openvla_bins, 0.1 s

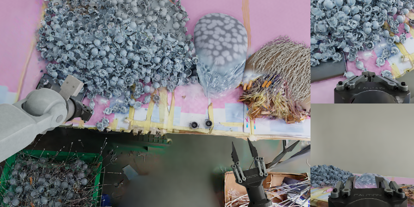R 254 118 1096, -25 -95 18, 97 -25 5, 47. L -206 21 1182, 20 3 98, 84 51 -19, 3. Camera 1156, 0 -36 -93

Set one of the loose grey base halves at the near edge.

128 128 128 128 128 128 122 126 129 128 130 122 115 0
